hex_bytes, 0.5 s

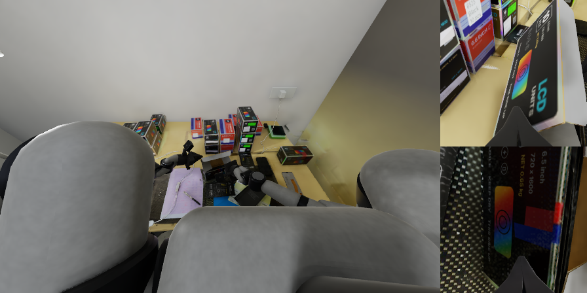R 38 620 402, -41 75 52, -31 -65 70, 0. L -107 542 439, 81 38 45, 49 -1 -87, 0. Base. Camera 702, 0 72 69, 100 0 0

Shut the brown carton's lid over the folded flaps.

800800800800800800FFF664A038358EB7DC7B5FFF800800800
